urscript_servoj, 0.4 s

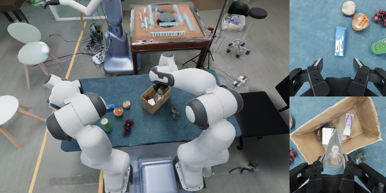R joints -1 4 17 -124 7 125 -48, 503 -87 219, -9 10 -99, 26 -96 -12, 37. L joints -14 5 49 -128 -31 122 76, 462 471 207, 14 -35 -92, -92 -38 0, 65. Camera -181 38 1169, 56 -1 -83, -5 -100 -2
servoj([-0.0246, 0.0690, 0.3003, -2.1727, 0.1195, 2.1783, -0.8464]) # right
rq_move(144) # right
servoj([-0.2510, 0.0864, 0.8542, -2.2364, -0.5371, 2.1350, 1.3220]) # left
rq_move(60) # left

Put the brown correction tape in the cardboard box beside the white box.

servoj([0.0013, 0.1385, 0.3380, -2.1228, 0.1762, 2.1560, -0.9728]) # right
rq_move(255) # right
